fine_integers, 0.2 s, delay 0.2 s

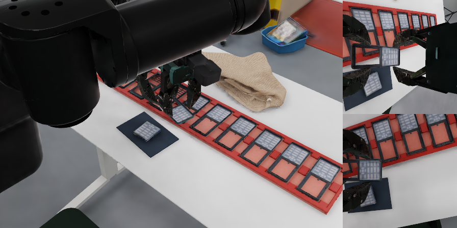R 416 -55 72, 1 0 -100, -97 25 -1, 55. L 433 10 63, -18 -69 -71, -97 25 0, 54. Camera -182 -559 763, 55 49 -67, 67 -75 0
41555,-5531,7174,-19145,24823,-69,5454,43347,995,6253,14950,-19396,6235,5359

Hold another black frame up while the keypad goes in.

41693,-5504,7345,-19145,24812,-75,2438,43343,1018,6221,14944,-19395,6229,3976
